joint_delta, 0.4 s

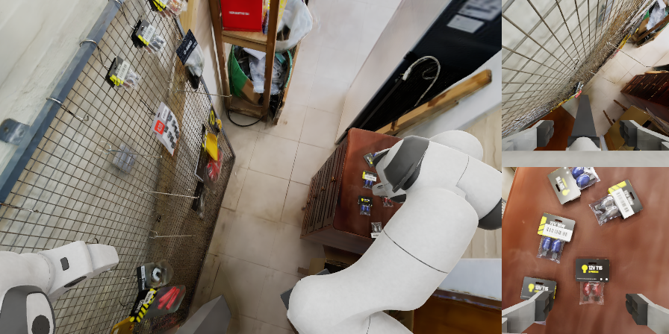R joints -56 58 -10 -114 41 168 -29, 165 -729 65, 0 1 -100, -47 -88 -1, 78. L joints 1 -38 -1 -160 -1 119 44, 319 231 492, -5 -1 -100, 4 -100 1, 78. Camera 201 -113 1108, 29 -14 -95, -44 -90 0

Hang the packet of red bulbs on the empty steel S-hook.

R493545506545502507506500
